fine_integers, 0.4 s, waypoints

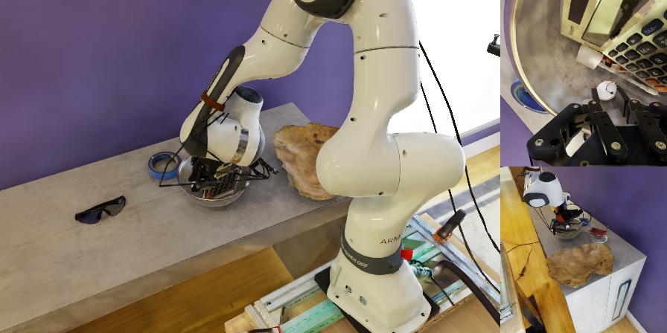R 481 159 45, 29 32 -90, -95 23 -22, 28. Camera -431 562 1032, 62 -39 -68, -53 -85 0
48068,15892,4529,-17179,20845,909,2833

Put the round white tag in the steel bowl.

47931,15954,4500,-17146,20900,974,420
